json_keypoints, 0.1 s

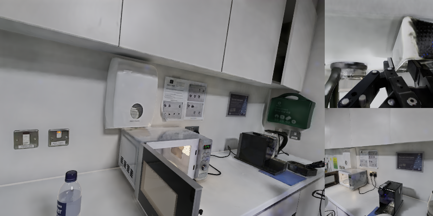R 337 -634 52, 81 13 -57, -16 99 1, 30. Camera -103 966 483, 85 -51 -10, -50 -86 12
{"arm": {"points": [240.0, -650.2, 120.3, 341.2, -658.5, 51.6, 333.3, -609.6, 51.9]}}

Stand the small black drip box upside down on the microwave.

{"arm": {"points": [239.3, -649.3, 121.1, 338.1, -643.0, 52.6, 334.9, -623.2, 52.7]}}
